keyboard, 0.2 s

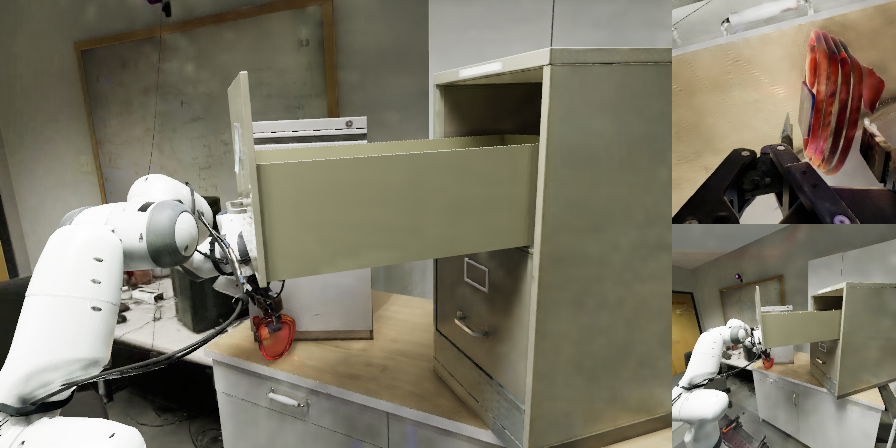R -209 548 1182, 23 96 17, -70 4 71, 54. Camera 680, -1 23 97, 100 5 0

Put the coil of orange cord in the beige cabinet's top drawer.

> d4 f13 w3 x4
